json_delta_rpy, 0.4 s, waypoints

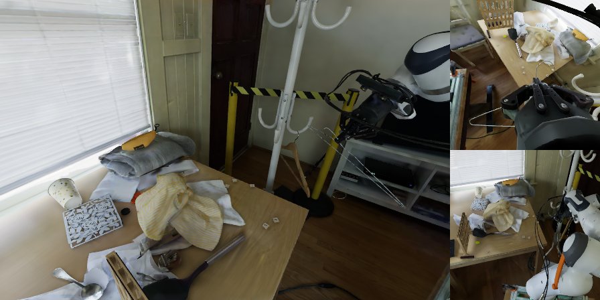R 472 22 324, 19 65 -74, 98 -13 13, 3. Camera 146 672 642, 72 -47 -52, -52 -85 5

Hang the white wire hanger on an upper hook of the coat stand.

{"arm": {"position": {"x": 80.5, "y": -68.9, "z": 144.7}, "rotation": {"roll": 22.7, "pitch": -9.3, "yaw": -19.9}, "grip": 0.00}}
